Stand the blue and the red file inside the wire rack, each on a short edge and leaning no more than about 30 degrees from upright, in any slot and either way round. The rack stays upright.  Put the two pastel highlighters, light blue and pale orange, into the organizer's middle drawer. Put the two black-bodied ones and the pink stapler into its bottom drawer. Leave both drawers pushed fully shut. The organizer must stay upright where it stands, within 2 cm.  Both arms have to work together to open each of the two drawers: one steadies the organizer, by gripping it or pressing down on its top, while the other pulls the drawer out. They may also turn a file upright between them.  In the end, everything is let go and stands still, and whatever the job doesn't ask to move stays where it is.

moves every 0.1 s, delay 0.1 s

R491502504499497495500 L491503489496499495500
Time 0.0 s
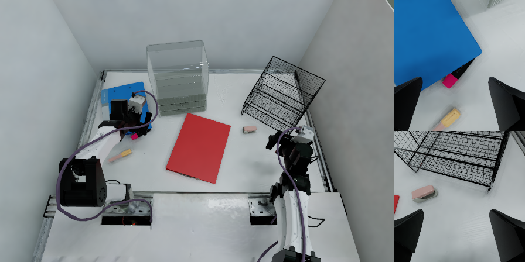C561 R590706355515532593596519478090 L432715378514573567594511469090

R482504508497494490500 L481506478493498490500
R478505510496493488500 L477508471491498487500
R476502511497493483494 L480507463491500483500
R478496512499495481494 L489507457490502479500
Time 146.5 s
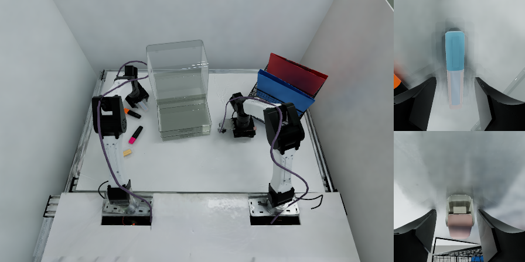C561 R566741381515599502491500600045 L425738425487591540577484562041

R499500502501499501471 L499501501501499500469
R499500502501499501490 L499500500500500500489
R499500501501499501490 L499500499500500500490
R499500501501499501490 L500500499499500500490
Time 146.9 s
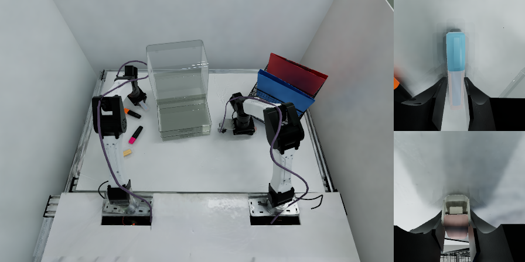C561 R566741381515599502491499600026 L425738425487591540576483562021

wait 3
L500499499
L499491498
L499484497
L496472489500497497490
L494460483501495495490
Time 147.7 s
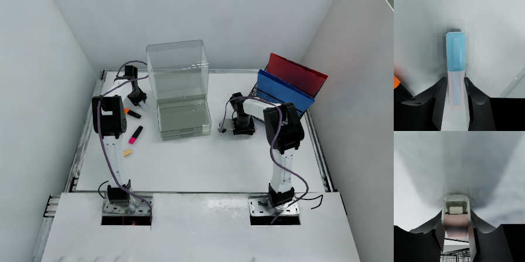C561 R566741381515599502491499600026 L425738424487591539576484563021

L494460484502495495490
L493452478504493493490
L493449475506490492490
L496452469506490491490
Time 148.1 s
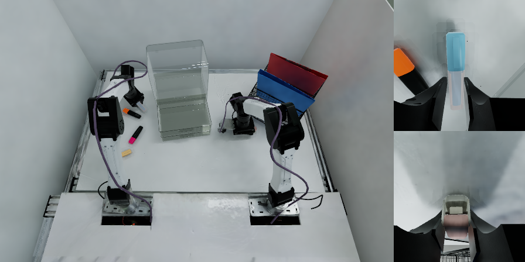C561 R566741381515599502491499600026 L422732418488592536571482568021

L501450468506489492490
L506450468507488493490
L510453467507488494490
L516455466505488495490
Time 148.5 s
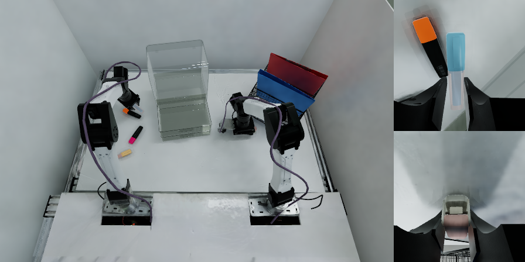C561 R566741381515599502491499600026 L422722407489592538562477575021

L521457467504488497490
L525459468503488499490
L530464465502488500490
L530466464500488501490
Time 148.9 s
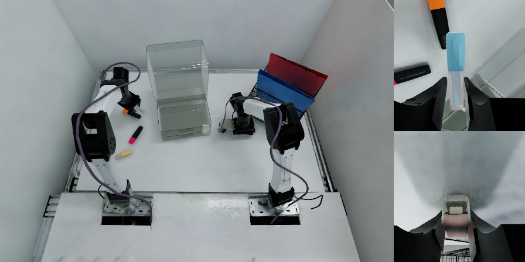C561 R566741381515599502491499600026 L429713398487591539553473580021

L528468463499487502490
L517476473500489502490
L519479473499488502490
L522480474498487502490
